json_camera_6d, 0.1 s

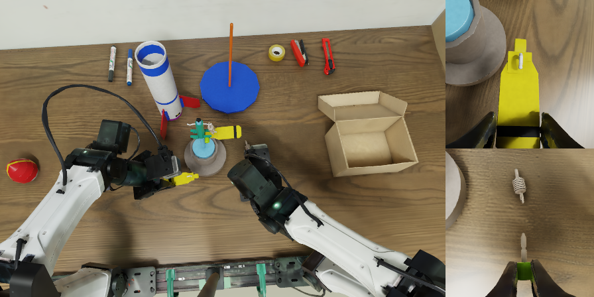R 89 66 777, -4 -27 96, 99 -16 -1, 10. L -136 79 743, 61 20 77, 21 89 -40, 29. Camera 835, 0 -34 -94
{"right": {"position": [0.089, 0.066, 0.777], "rotation": [-0.155, -0.949, -0.276, 0.987, -0.159, -0.008], "gripper": 0.010}, "left": {"position": [-0.136, 0.079, 0.743], "rotation": [0.764, -0.407, -0.501, 0.210, 0.891, -0.402], "gripper": 0.029}}

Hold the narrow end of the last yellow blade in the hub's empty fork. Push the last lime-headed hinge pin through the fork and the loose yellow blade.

{"right": {"position": [0.051, 0.040, 0.744], "rotation": [-0.062, -0.929, -0.365, 0.998, -0.057, -0.024], "gripper": 0.000}, "left": {"position": [-0.143, 0.022, 0.719], "rotation": [0.729, -0.316, -0.608, 0.103, 0.928, -0.359], "gripper": 0.000}}
